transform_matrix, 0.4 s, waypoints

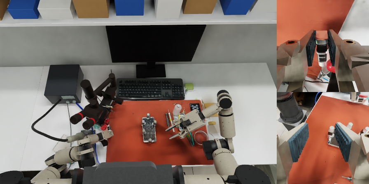R 275 -207 185, -27 73 -62, 94 34 0, 36. L 316 124 40, 33 -24 -91, -23 92 -33, 16. Camera 7 -23 1190, 45 -2 -89, -3 -100 1
right matrix: -0.209 0.941 -0.266 0.275 0.589 0.338 0.734 -0.207 0.781 -0.003 -0.625 0.185; gripper: 0.036
left matrix: -0.915 -0.228 0.332 0.316 -0.316 0.918 -0.241 0.124 -0.250 -0.325 -0.912 0.040; gripper: 0.016

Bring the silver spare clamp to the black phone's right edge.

right matrix: -0.207 0.941 -0.266 0.275 0.588 0.337 0.735 -0.208 0.781 -0.004 -0.624 0.185; gripper: 0.035
left matrix: -0.933 -0.202 0.298 0.307 -0.295 0.903 -0.311 0.118 -0.207 -0.379 -0.902 0.052; gripper: 0.000
